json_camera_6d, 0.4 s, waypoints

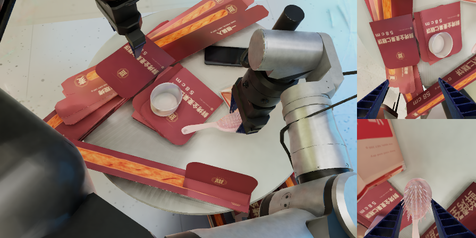R 144 4 738, -8 38 92, 23 91 -36, 52. L -120 -179 676, 5 39 92, 58 74 -34, 95. Camera 765, 0 -43 -90
{"right": {"position": [0.144, 0.004, 0.738], "rotation": [0.970, -0.184, 0.160, 0.230, 0.906, -0.355], "gripper": 0.052}, "left": {"position": [-0.120, -0.179, 0.676], "rotation": [0.814, -0.550, 0.185, 0.578, 0.740, -0.343], "gripper": 0.095}}

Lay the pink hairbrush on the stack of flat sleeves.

{"right": {"position": [0.090, -0.035, 0.778], "rotation": [0.789, -0.523, 0.322, 0.598, 0.774, -0.207], "gripper": 0.045}, "left": {"position": [-0.120, -0.179, 0.676], "rotation": [0.814, -0.551, 0.184, 0.578, 0.740, -0.343], "gripper": 0.096}}
